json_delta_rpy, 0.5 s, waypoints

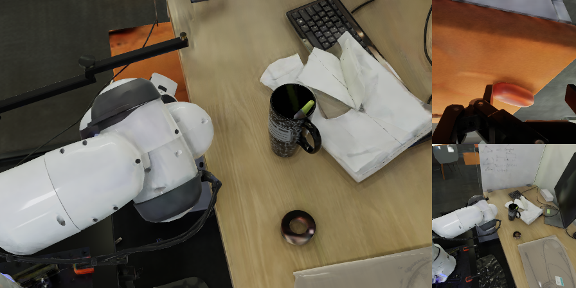R 279 564 -193, -17 60 -78, -97 -25 2, 86. Camera 318 -324 1011, 10 53 -84, 98 -19 0

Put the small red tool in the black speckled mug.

{"arm": {"position": {"x": 5.1, "y": 8.2, "z": 7.3}, "rotation": {"roll": 2.3, "pitch": -1.1, "yaw": 0.2}}}
